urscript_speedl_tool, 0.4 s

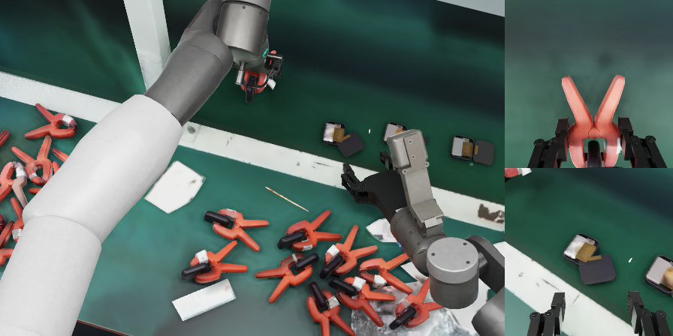R 175 995 398, -28 54 79, 95 1 32, 54. L 5 996 564, 7 96 28, 97 0 -22, 42. Camera 1049, 0 93 37, 100 0 0

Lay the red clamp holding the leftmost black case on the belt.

speedl(in_tool([0.000, 0.000, 0.004, 0.00, 0.00, 0.00]), a=5) # right
rq_move(63) # right
speedl(in_tool([-0.007, 0.000, 0.028, 0.00, 0.01, 0.00]), a=5) # left
rq_move(184) # left
